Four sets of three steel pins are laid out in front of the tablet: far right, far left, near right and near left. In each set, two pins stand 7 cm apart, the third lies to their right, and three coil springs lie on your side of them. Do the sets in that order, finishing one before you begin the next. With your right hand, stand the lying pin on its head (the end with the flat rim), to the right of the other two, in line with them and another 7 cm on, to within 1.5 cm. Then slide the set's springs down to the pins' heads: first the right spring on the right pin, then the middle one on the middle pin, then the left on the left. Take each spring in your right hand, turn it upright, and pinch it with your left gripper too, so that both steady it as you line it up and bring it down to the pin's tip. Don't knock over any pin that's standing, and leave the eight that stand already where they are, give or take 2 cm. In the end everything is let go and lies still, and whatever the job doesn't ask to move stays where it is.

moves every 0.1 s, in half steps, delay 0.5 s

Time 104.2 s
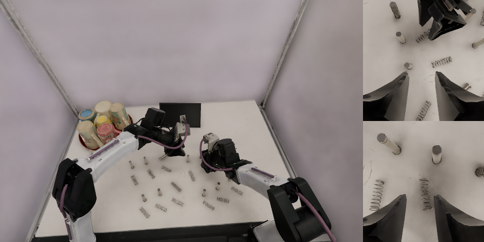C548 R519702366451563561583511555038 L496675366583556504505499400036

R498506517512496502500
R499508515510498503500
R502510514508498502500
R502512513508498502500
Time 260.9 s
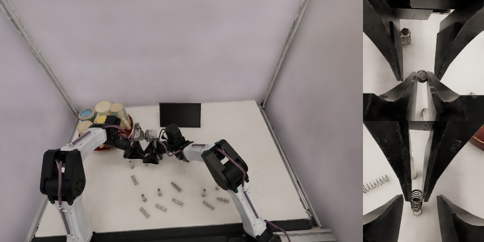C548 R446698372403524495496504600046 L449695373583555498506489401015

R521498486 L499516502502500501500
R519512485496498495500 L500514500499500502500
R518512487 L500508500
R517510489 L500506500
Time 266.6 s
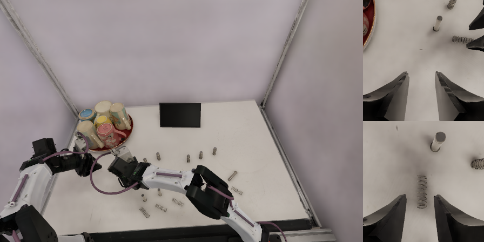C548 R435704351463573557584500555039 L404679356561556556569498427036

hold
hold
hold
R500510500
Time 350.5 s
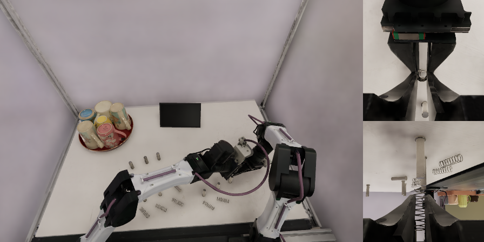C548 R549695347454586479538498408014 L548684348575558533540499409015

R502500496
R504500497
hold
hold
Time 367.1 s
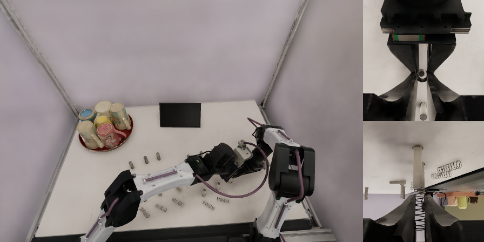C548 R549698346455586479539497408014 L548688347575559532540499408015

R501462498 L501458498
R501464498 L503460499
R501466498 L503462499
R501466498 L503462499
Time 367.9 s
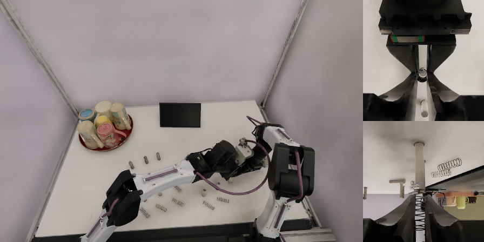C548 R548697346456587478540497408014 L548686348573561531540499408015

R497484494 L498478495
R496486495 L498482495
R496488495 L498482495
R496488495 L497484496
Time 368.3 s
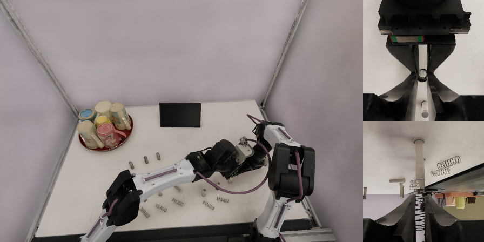C548 R549695347457587478540496409014 L548685348574560532540499408015

R496494498 L498488499
L499494502
hold
R499504502
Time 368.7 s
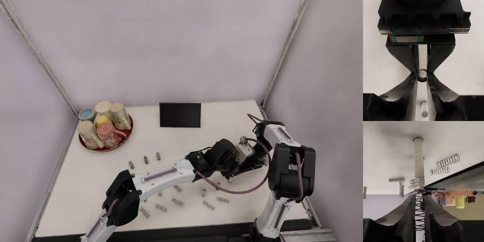C548 R549695347457587477540496409014 L548684348574560531540499408015

R499504502
R499504502
hold
hold
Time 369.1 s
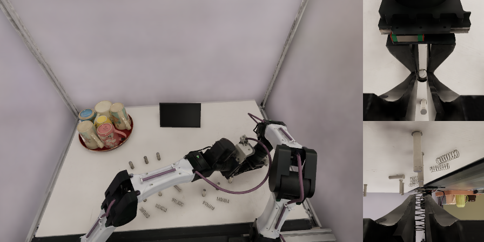C548 R549693346456587478540497408014 L548682347574559531539499408015

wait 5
R499510502 L500506500
R499516502502500501490 L500512500
R499520502 L500516500
R498524499 L500520500
R500526500503500499490 L501522498
R500522500 L501518498
R500522500 L503516499
R500518500 L502516501
R500518500 L502514501
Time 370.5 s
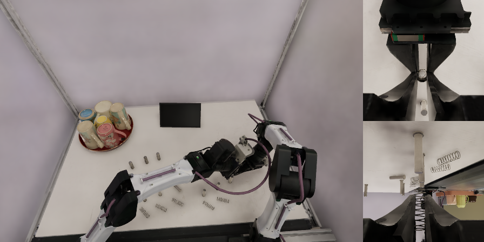C548 R549693346456587479540497408014 L548683348575559532540499408015

R501516498 L503512499
R501514498 L503510499
R501514498 L503510499
R501512498 L503508499
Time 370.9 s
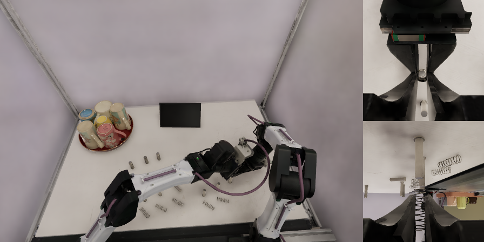C548 R549695346455587479539498408014 L548685348575559532540499408015

R503512499 L503508499
R503510499 L504506500
R503508499 L504504500
R503506499 L504502500
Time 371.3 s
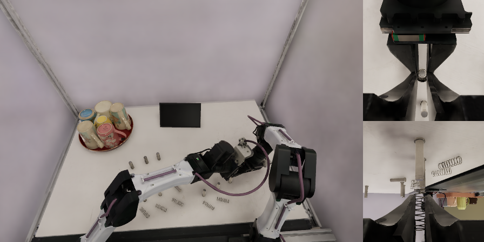C548 R549696346455587480539499408014 L548685348574559532540499408015

R504506500 L504502500
R504506500 L504502502
R504506500 L504502502
R504506500 L504502502
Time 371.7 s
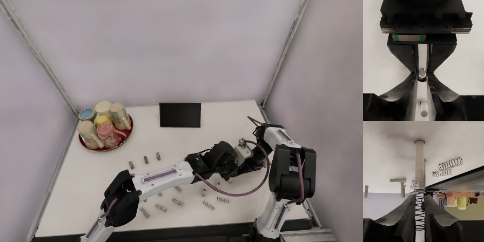C548 R548696346455587480539499408014 L548686347574559531540499408015

R502504501 L504502502
R502504501 L504502502
R502504501
hold
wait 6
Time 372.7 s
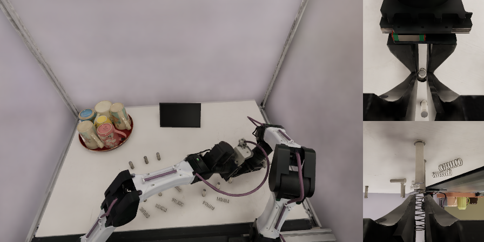C548 R548697346455587480539499408014 L548686348574559532540499408015

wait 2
R500500500 L502498501
R502502501 L503500504
R502504501 L503502504
R502506501 L503504504
R499508502 L501506503
R497510501 L501506503
R497510501 L499508502
R497510501 L499508502
R498506499 L497506501
R496504498 L496506498
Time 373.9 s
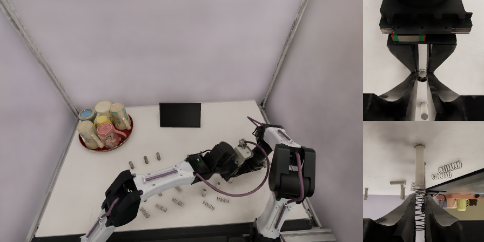C548 R549698347456588480539499408014 L548687348574559532540499408015

L496504500
R496498498 L496502500
R495496497 L496500498
R495496497 L495498497
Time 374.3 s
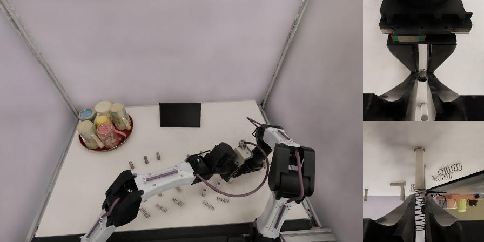C548 R549699347456588480539498408014 L548688348574559532540499408015

R495496497 L496498498
R495496497 L494498499
R497498496 L496498500
R497496496 L496498498
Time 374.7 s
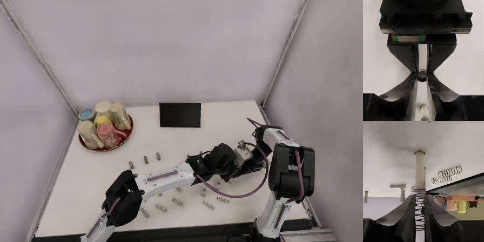C548 R549700347457588480539499408014 L548689348575558532540499408015

R497496496 L496498498
R497498496 L496498498
R497498496 L496498498
R496498498 L496500498
R496498498 L496498498
R496498498 L496498498
R496498498 L496498498
R496498498 L496500500
R496498498 L496498500
R496496498 L496498498
R498496499 L496498500
R498496499 L496498500
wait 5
R503506504 L505498503
R504512509505500498490 L511496506502500496500
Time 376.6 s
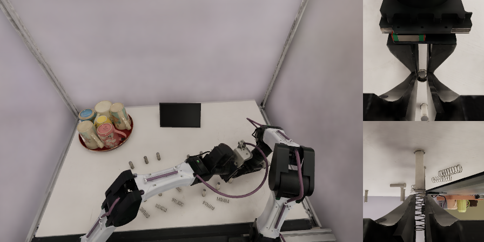C548 R549700347456588480539498408014 L548689348575559532540499408015

R504514509 L511500506
R503516508 L511502506
R504516509 L511504506
R504518509 L512506506
R506514510504500497533 L511510508501500498500
R506512510504500497533 L511512508
R508508511504500497530 L511518508
R508504511506500497500 L514524507501500498500
R513492514506500497500 L518530505
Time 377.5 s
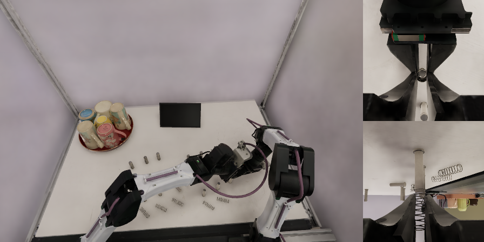C548 R548700346455587479539498408014 L548689347574559531540499408015

R519480516506500497500 L520536506
R531468523506500497500 L521540507
R542460528506500497500 L523546508
R551464531506498497500 L523552508
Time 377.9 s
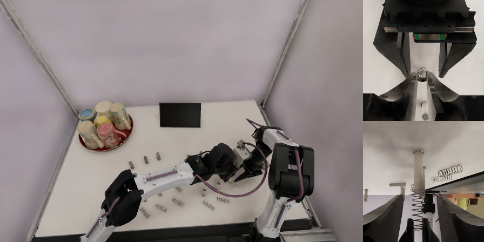C548 R548700346455587479539498408046 L547690348574560532540499408015

R557474525505498496500 L521554507
R544488516503496495500 L520552506
R532498508503494495500 L520548506502500496500
R521502504504494493500 L520544506501500498500
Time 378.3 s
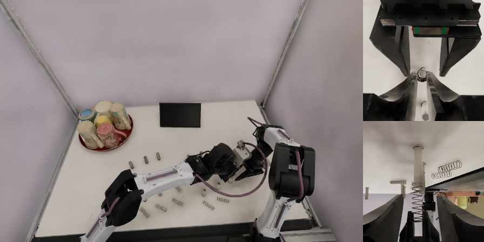C548 R550697347454587479538498408046 L547690348574560531540499408015

R517504507504494493500 L518542505
R518506509505496491500 L518538505
R519506512506496492500 L518534505
R517506511505496494500 L520530506
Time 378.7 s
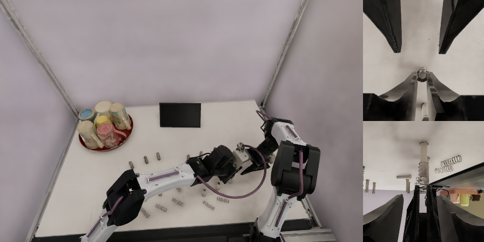C548 R555692350453586481536499407046 L547694348573561531540499408015

R513506509505498496500 L520528506
R508506506 L520528506501500498522
R504504505 L520526506501500498522
R502502505 L518520505501500498517
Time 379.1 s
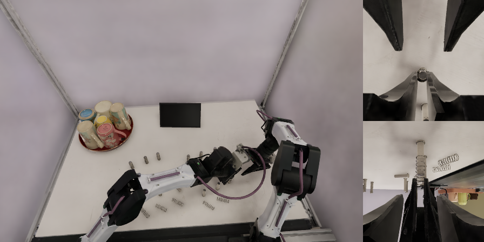C548 R556692350453586480538498407046 L547696348573562531540499408015

R500502504 L518500505
R500502504 L518464505504500493500
L516444504505500491500
L511426501505500491500
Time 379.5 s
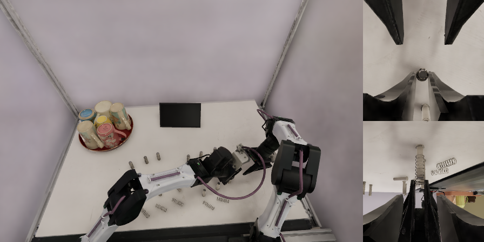C548 R557693350455587480539498408046 L547697348573561531540499408019

L502412496505500491500
R497490480509492505500 L489402492504500493500
R497478462516482508500 L480384487505500491500
R490474450525470513500 L467372485506498488500
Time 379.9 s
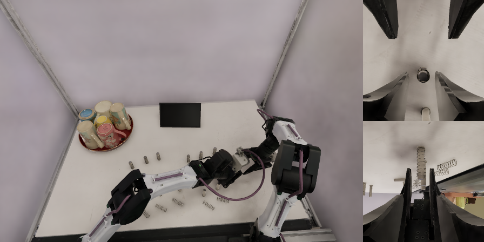C548 R557693351456588480539499408046 L547702348571564530540498408036

R484468449535464516500 L456374481508494489500
R477470458540462519500 L436400476507486490500
R476478465540462519500 L423420476506480492500
R477484475534468518500 L431438477504480493500
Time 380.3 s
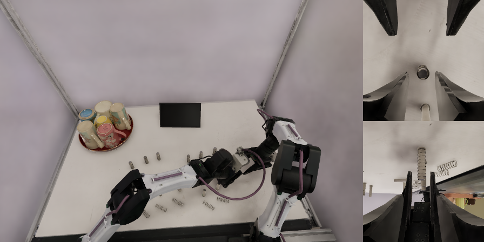C548 R558693350456588481540500409046 L546700347570565529540498408036

R477488479532468517492 L434436479506478489500
R478488482533470515492 L438430481508474484500
R478490482533472515494 L434438479507474486500
R474490480535470516500 L431434477508472484500
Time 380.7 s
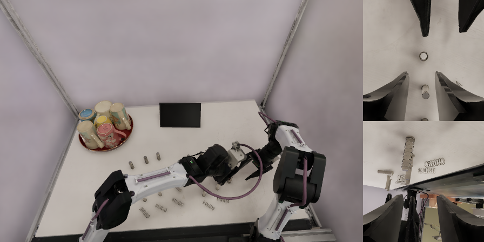C548 R557691344455588484552511415046 L540688345571562532541499409036

R474490480537468515500 L435432478511472483500
R475490483535470516500 L441442478510474485500
R473492482539466516500 L445448480508474484500
R471494483544462516500 L448452482508474484500
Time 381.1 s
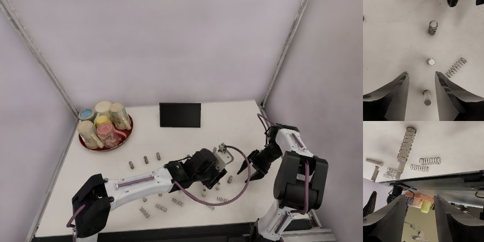C548 R555690340451586488564527428039 L525685341566564540551501414036

R468498479545458517500 L464460488507480486500
R467498481550458517500 L483464493506486488500
R466500482552456518500 L503464499506492489500
R467500485552456518500 L507472499505496491500
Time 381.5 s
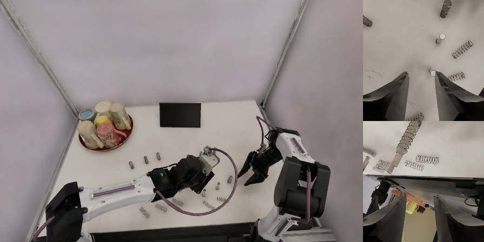C548 R554690338448585492570537439038 L514682337562562548560502420036

R468502488553456516500 L508474497503498490500
R467504490554456517500 L508474497503498490500
R467504490555456515500 L508474497502498492500
R466504491555456515500 L505476498504500493500
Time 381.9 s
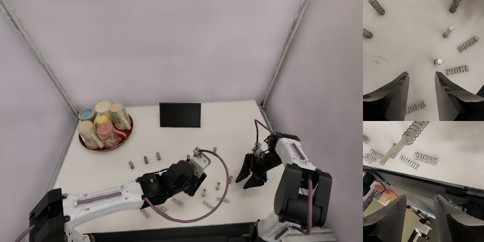C548 R552691334445583497576549458038 L507679335559560555567502426036

R467504494557456516500 L503482499
R466506496557456516500 L504486502
R466508496557456516500 L502494501
R465508498558458514500
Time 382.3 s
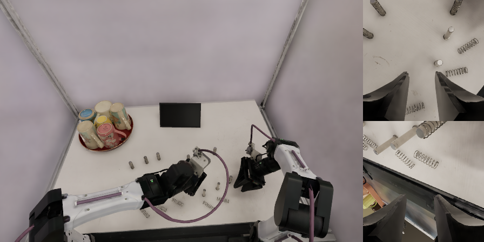C548 R549692331440580503579560488038 L507678335559558556568501427036

R465506498558458514500 L500504500
R464506499560458515500 L500504500
R465504502561458513500 L500504500
R465506502561460513500
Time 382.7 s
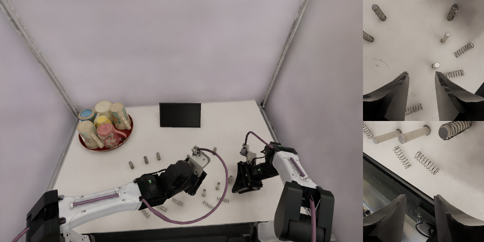C548 R546694329436576508577562516038 L507675335560556557569500427036

R464506504561460513500
R464504504561460513500
R461504505561460513500
R461504505561460513500
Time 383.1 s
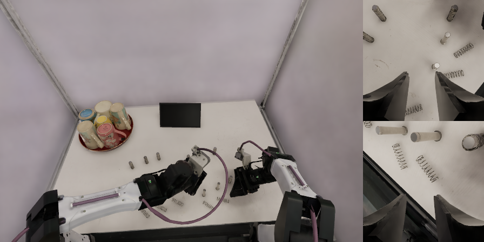C548 R544696327433573512570559540038 L507675335560555557569500427036

R461502505561462513500
R462500507559464513500
R469496508547472513500
R469496508547472513500
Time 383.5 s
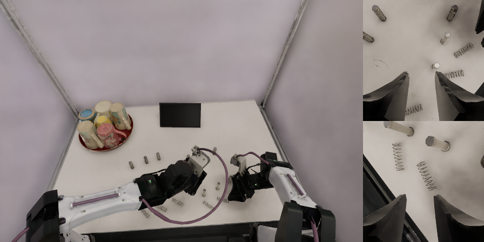C548 R541699326428568516558546567038 L507675335560555557569500427036

R469496507545472512500
R468496501541474512500
R470492502541476512500
R469492504538478513500
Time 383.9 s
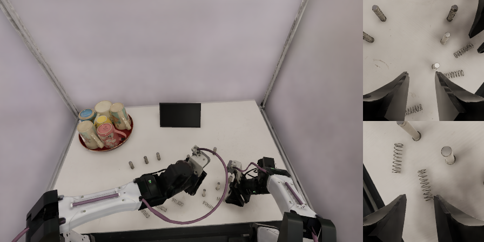C548 R538702325425563519546529584038 L507675335560555557569500427036

R474492502529482513500
R477490501522486514500
R478488502516490513500
R480488499511492513500
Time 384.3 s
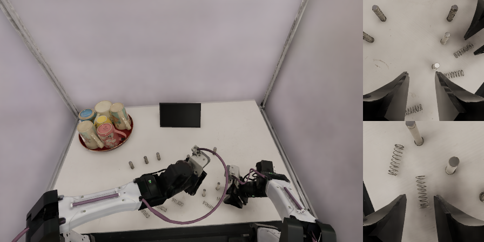C548 R536703326422559521536515592038 L507675335560555557569500427036

R479490496508494511500
R482490495507496513500
R484490496506496510500
R488492498503498508500
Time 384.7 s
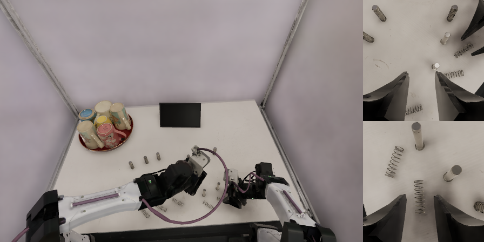C548 R535703327420556522530505595038 L507675335560555557569500427036

R493494501
hold
hold
hold
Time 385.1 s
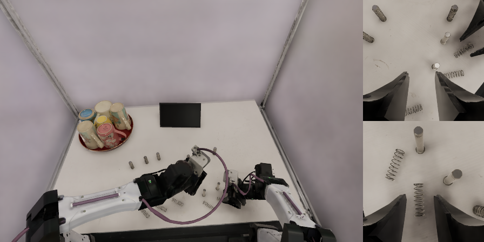C548 R534703326419554522528503596038 L507675335560555557569500427036

hold
hold
hold
hold
